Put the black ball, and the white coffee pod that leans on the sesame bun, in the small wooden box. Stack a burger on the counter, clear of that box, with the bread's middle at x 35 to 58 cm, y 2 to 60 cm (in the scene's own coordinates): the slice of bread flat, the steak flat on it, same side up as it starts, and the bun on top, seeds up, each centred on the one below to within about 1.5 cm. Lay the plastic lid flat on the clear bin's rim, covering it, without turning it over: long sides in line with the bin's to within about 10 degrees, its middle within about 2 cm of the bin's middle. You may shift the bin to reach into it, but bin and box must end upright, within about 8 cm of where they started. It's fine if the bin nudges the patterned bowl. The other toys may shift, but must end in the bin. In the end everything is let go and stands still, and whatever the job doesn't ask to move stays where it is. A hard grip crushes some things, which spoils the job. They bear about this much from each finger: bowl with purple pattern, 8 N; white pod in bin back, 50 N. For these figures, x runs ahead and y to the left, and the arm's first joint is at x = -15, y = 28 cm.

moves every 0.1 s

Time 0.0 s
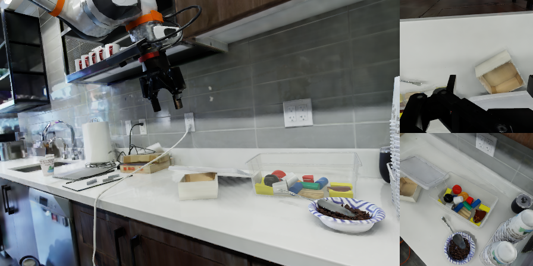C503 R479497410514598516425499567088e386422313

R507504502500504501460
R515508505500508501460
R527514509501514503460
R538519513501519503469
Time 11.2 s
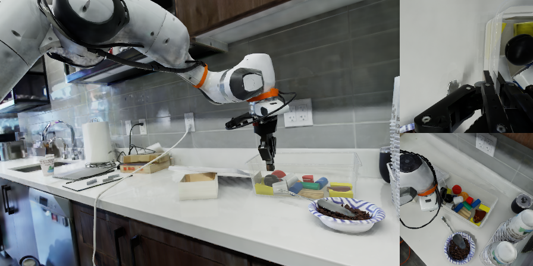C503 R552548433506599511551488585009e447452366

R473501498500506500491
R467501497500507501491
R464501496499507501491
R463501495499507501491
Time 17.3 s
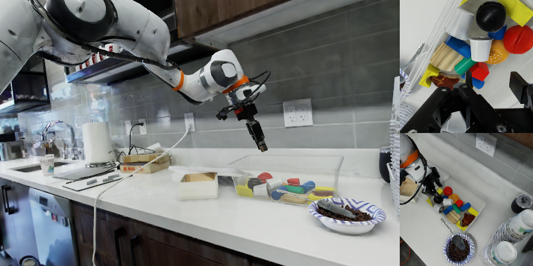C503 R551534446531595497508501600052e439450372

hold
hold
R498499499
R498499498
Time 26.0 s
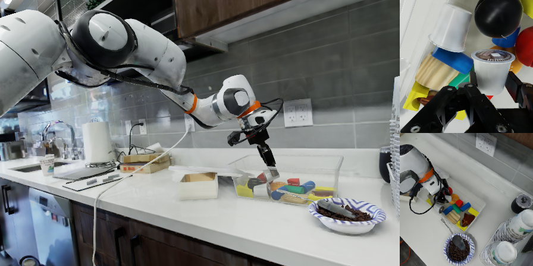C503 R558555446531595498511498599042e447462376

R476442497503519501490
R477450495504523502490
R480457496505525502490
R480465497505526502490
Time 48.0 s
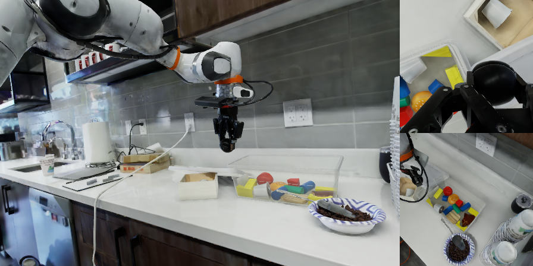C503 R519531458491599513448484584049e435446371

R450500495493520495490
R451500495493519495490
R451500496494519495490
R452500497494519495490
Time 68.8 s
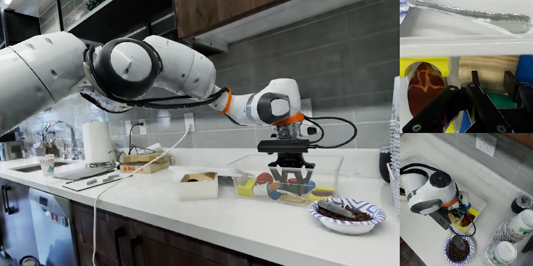C503 R566568429502600503421500561037e461478370

R483497510
R484497507
R485498505
R490499501500501499540
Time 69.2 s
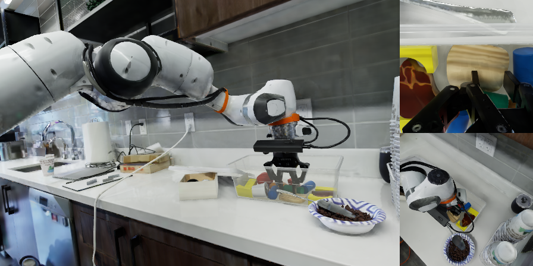C503 R563568432502600503420499560039e460478371

R494500498500501499540
R500502496500502499540
R504503495501502498535
R508504494501502498526
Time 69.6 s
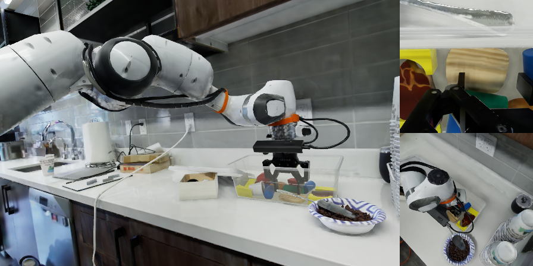C503 R563568431501600503420499560067e460477371

R511506494501501498517
R510506497501501498508
R511506499
R511505501
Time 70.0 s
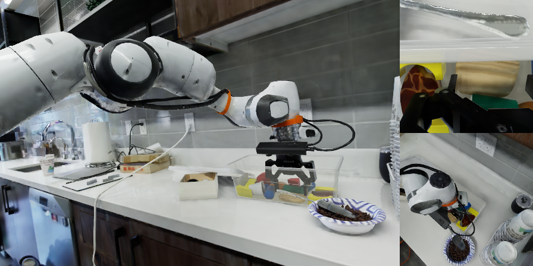C503 R565570429502600503421499561085e461479370

R511505502
R509504502
R507504501
R505506501
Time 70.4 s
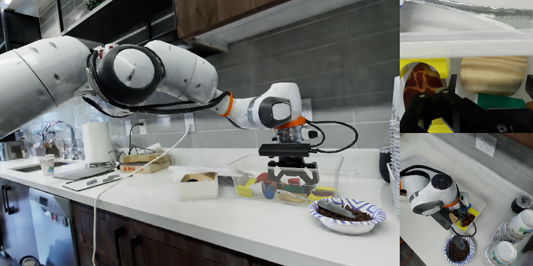C503 R567571429502600504421500561085e462481370

R503507502
R502506502
R502504502
R502502502
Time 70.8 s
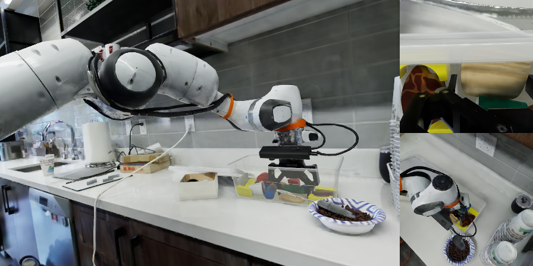C503 R567573429502600503421500561085e462483370

R503500502
R503500501
R502500501
hold
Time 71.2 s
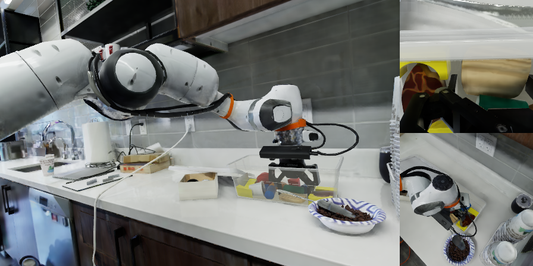C503 R567572429502600504421500561085e462483370

hold
hold
hold
hold
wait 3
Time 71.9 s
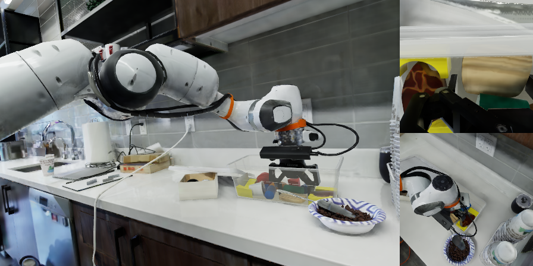C503 R568573429503600504421500561085e462483370

hold
hold
R499500500500500500460
R499500500500500500460
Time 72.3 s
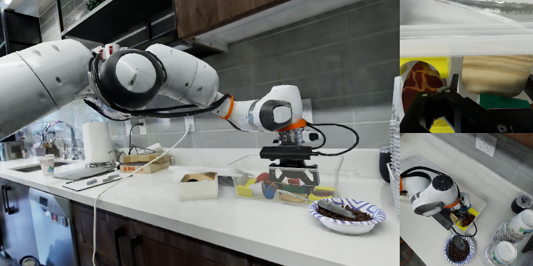C503 R568573430503600504421500561081e462483370

R499500500499500501460
R499501499499500501460
R499501499499500501460
R499501499499500501460
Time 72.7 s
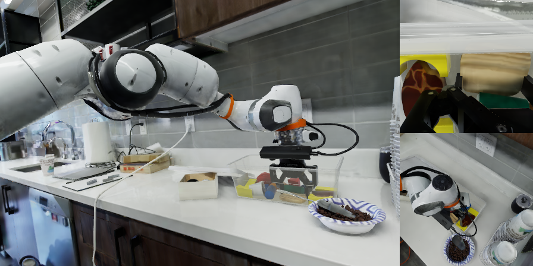C503 R568572430503600504421500561073e462483370

hold
hold
hold
hold
hold
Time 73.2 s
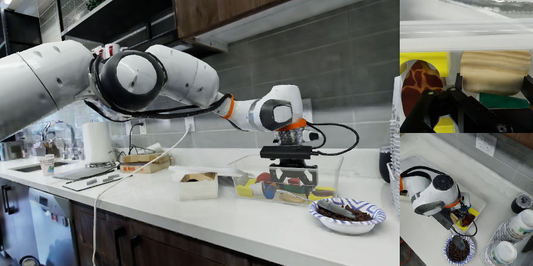C503 R568572430503600504421500561073e462484370

hold
R499492498
R499483498
R499465497
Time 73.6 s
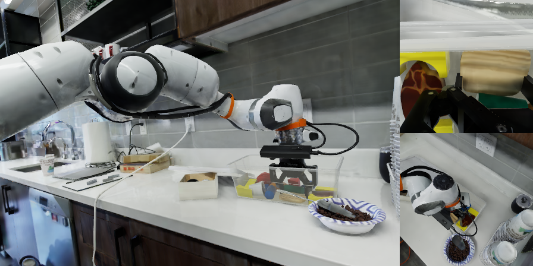C503 R568572430502600504421499561073e462483370

R499447497
R497428495
R495416494
R490411491
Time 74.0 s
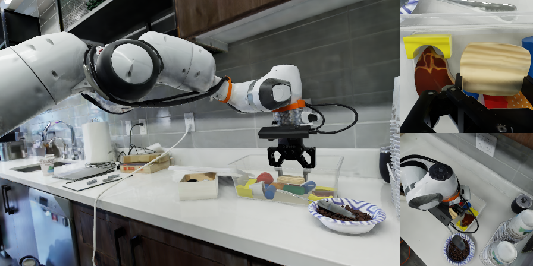C503 R567558430502600505420498561073e462479369

R486412489
R474433486
R463453483
R452472481497501499490
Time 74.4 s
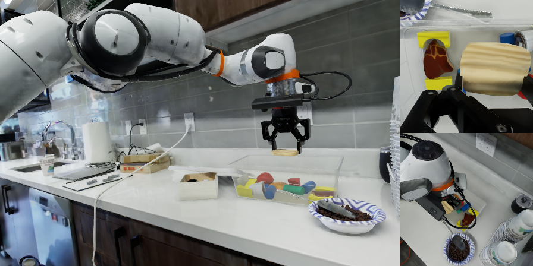C503 R563536429501600506420498560073e456465366

R445486479497501499490
R441493477498502498490
R438497475498502498490
R449497477499502498490
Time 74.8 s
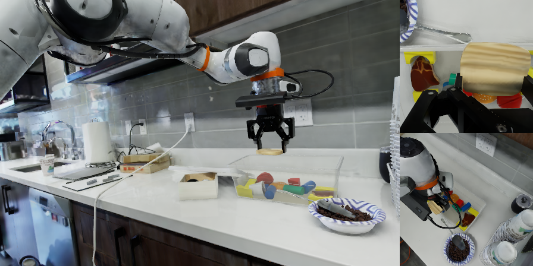C503 R550535427500600504420497560073e447451364

R449500476499502497490
R449504477500502497490
R447508477500502496490
R452519479500502496490
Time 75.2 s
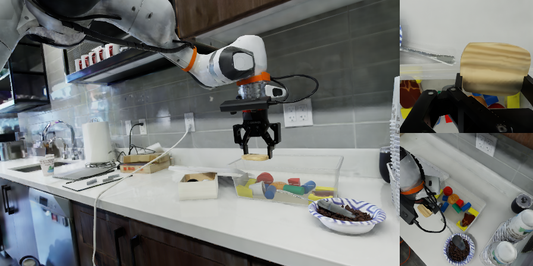C503 R539538424499600504420497560073e440442361

R459527481500502496490
R468529483500502496490
R477535486500502496490
R483537489500502496490
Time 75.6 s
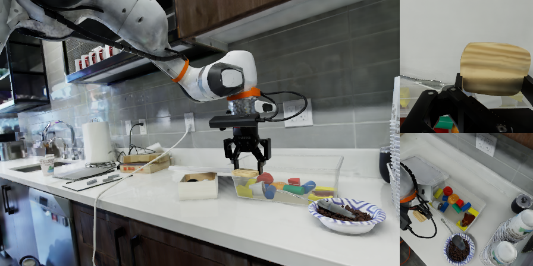C503 R531549421499600503420497560073e436439359

R487533492500502496490
R490534495501502496490
R492533497501502496490
R493531498501502496490
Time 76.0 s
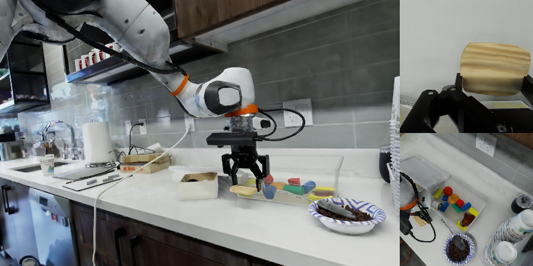C503 R529560419500600502420498560073e438441361

R494524500501502497490
R495519501502502497490
R496514502502502497490
R496511502503502497490
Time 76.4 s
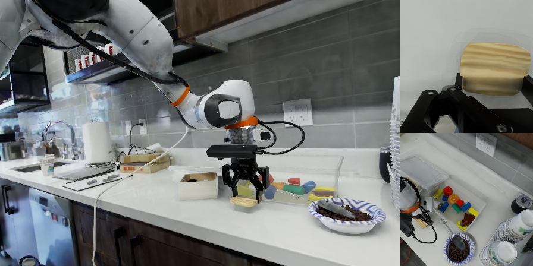C503 R528567418500600501420499560073e439443363

R496508502503502497490
R496507501503502497490
R496503501503502497490
R496503501503502497490
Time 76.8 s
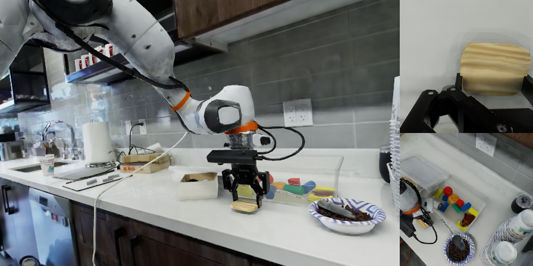C503 R528571418501600501420500560073e440445364

R496503502503502497490
R496502502503502498490
R496502502503502498490
R496501502503502498490
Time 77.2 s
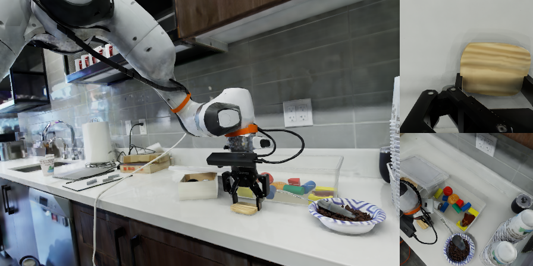C503 R528572418500600501420500560073e441445364

R497499502503502497490
R497498502503502497490
R497498501503502497490
R496498501503502498490
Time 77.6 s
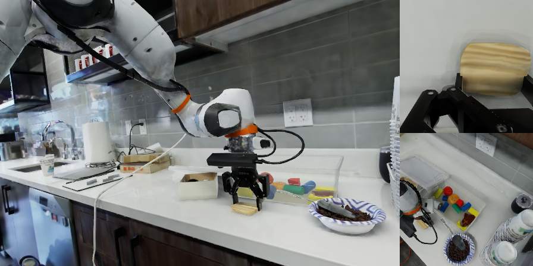C503 R528573419501600502420500560073e441445364

R496498501503502498515
R495498500502502498515
R494497499501501499515
R495496499501501499509
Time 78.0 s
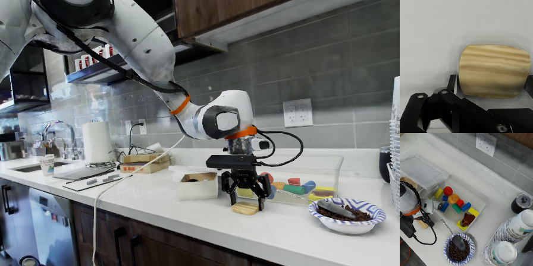C503 R528574419502600503421500561087e441445364

R496494499
R497493499
R498494499
R499496499
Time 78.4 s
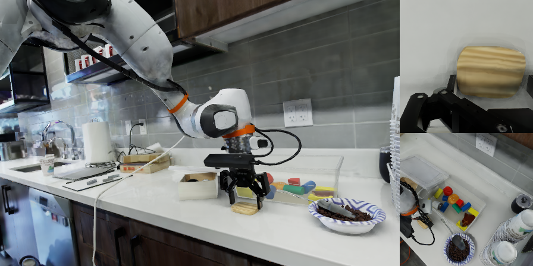C503 R527572419503600504421500561087e440444363

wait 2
R501503500
R501502501
R501502501
R502502501
R502502501
R502502501
R502502501
R502502501
R502502501
R502502501
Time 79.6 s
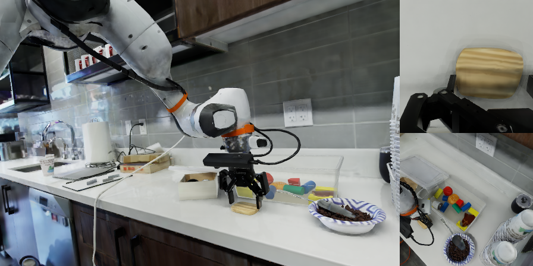C503 R526572419503600504421500561087e439443363

R502501501
R503500501
R503500501
R503499501
R502500501
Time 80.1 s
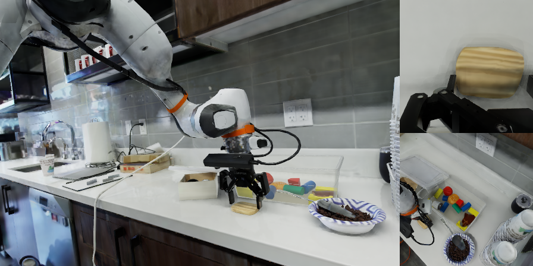C503 R527572419503600504421500561087e440444363

hold
hold
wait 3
R499484498
R499469498
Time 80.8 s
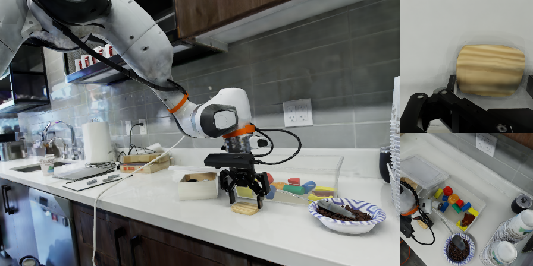C503 R528572419504600504421500561087e439443363

R497449496
R494433493499500500500
R491422491498499499500
R488417489498499498500
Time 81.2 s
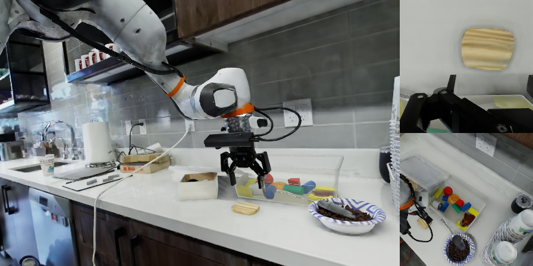C503 R529555420506600505421501561087e435438359

R498422489498499498460
R509428489497499497460
R524452491497499498460
R535473493497500498460
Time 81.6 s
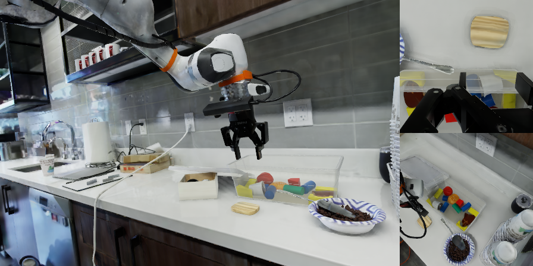C503 R534535420510599506421505561060e431434355

R541490495497499499466
R547501497496499499475
R551505499496498500485
R552505500497497500494
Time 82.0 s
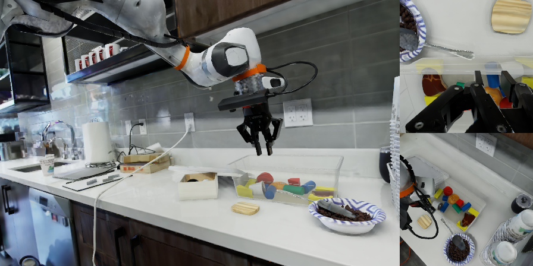C503 R546533419513599504422508562030e436439358

R553504502497497500500
R553502503498497500500
R549501504499497500500
R537501504499497501500
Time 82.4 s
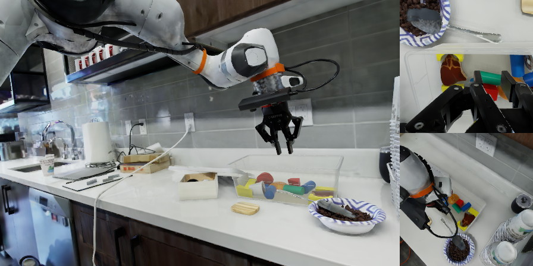C503 R561533419516599502422511562030e445447362

R531502504500497502500
R527501504500497502500
R524500503501497502500
R521500502501497502500
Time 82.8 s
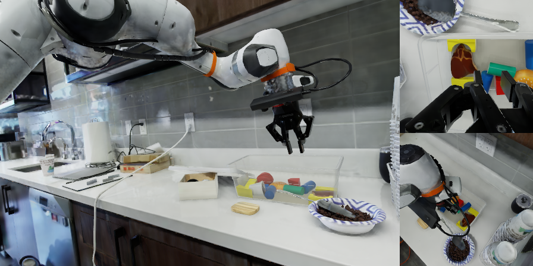C503 R569534420517598502422513561030e451455364

R518500502501497502500
R514501501501497502500
R512501502501498503500
R510501501501498503500
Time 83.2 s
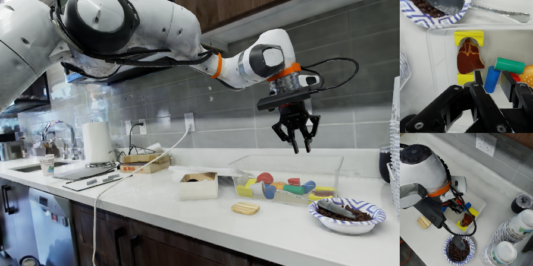C503 R573534420518598501422514561030e454459365

R510500501501498503500
R510500500501498503500
R507500500501497503500
R504501499502497503500
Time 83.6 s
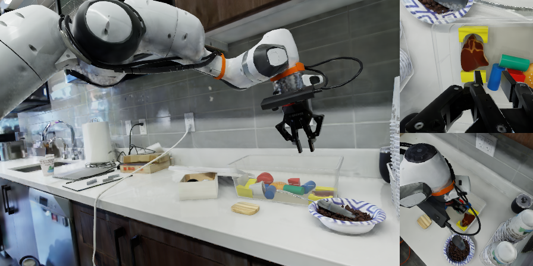C503 R576534421518598501422514561030e456464365

R501501499502497503500
R499500499502498503500
R498499499502498503500
R497499499502498503500
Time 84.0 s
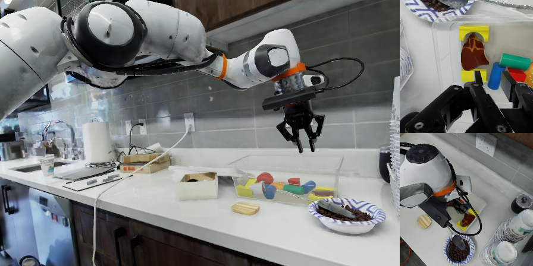C503 R576534421518598502421513560030e457465365

R498500498501498503500
R499500498
hold
hold
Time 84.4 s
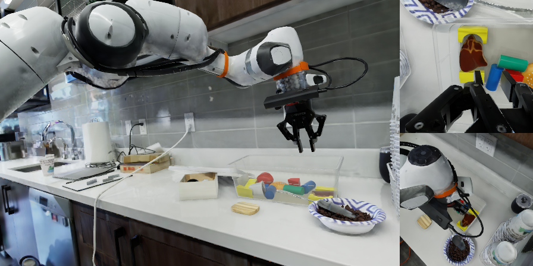C503 R576534420515599503420511559030e458465364

hold
hold
hold
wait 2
R502515500
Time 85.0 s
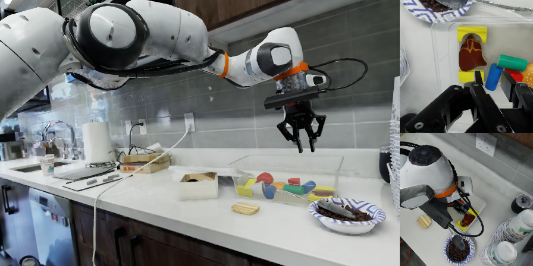C503 R576534421515599503420511559030e458466365

R504530500
R505531500
R508538501
R511541503
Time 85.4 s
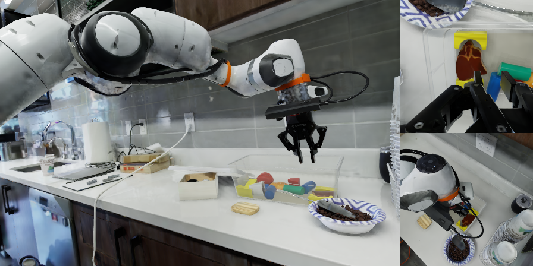C503 R576543420513599501420510559030e460470365

R512539503
R513543503
R514544504
R514539505
